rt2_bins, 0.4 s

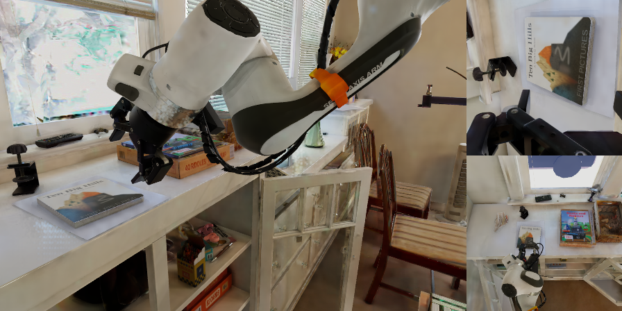R 618 228 132, 75 -5 -66, -66 5 -75, 88. Camera 146 558 303, 54 -79 -29, -82 -57 0

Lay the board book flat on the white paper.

0 128 128 128 129 128 129 0
